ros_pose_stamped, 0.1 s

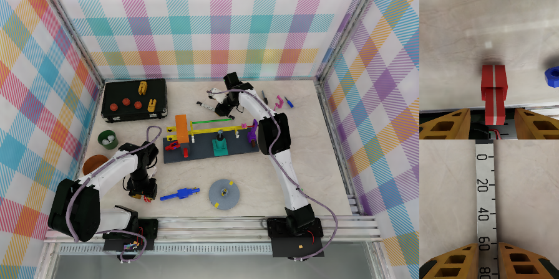R 544 -39 15, 25 43 -87, 87 -49 1, 15. L 109 256 53, -28 4 -96, -13 -99 -1, 35. Camera -163 1 960, 50 1 -87, -1 -100 -1
right_pose: {position: {x: 0.5441, y: -0.0388, z: 0.0151}, orientation: {x: -0.834, y: -0.488, z: -0.224, w: 0.127}}
right_gripper: {position: 0.0148}
left_pose: {position: {x: 0.1093, y: 0.2561, z: 0.0525}, orientation: {x: -0.988, y: 0.062, z: 0.143, w: 0.014}}
left_gripper: {position: 0.0351}

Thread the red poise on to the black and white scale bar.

right_pose: {position: {x: 0.5442, y: -0.0388, z: 0.0151}, orientation: {x: -0.834, y: -0.488, z: -0.224, w: 0.127}}
right_gripper: {position: 0.0000}
left_pose: {position: {x: 0.1130, y: 0.2541, z: 0.0424}, orientation: {x: -0.989, y: 0.066, z: 0.130, w: 0.010}}
left_gripper: {position: 0.0356}
